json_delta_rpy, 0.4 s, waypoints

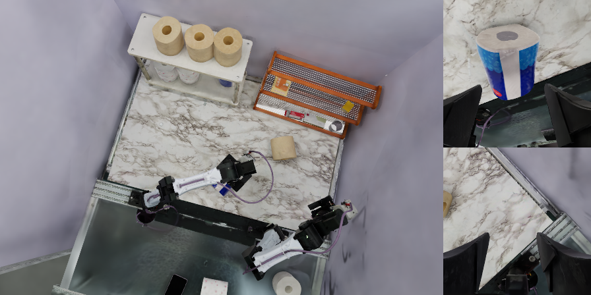R 162 -456 299, 50 -48 -72, -69 -72 0, 69. L 205 -50 148, 13 -8 -99, -50 -87 0, 89. Camera 98 -43 1522, 17 4 -98, 25 -97 0

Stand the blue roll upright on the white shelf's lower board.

{"right": {"position": {"x": 0.0, "y": -0.2, "z": 0.3}, "grip": 0.75}, "left": {"position": {"x": 0.8, "y": 1.1, "z": -9.6}, "rotation": {"roll": 1.5, "pitch": 1.7, "yaw": 0.5}, "grip": 1.00}}
